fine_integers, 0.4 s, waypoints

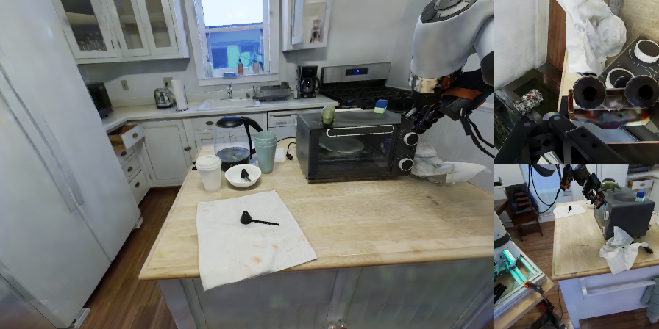R 443 -283 233, 6 -69 -72, 32 70 -64, 75. Camera 316 473 417, 71 -53 -46, -63 -77 -7
44266,-28307,23277,4204,27292,-10731,7541

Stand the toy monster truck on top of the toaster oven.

49253,-31226,28302,7301,22334,-9255,3516
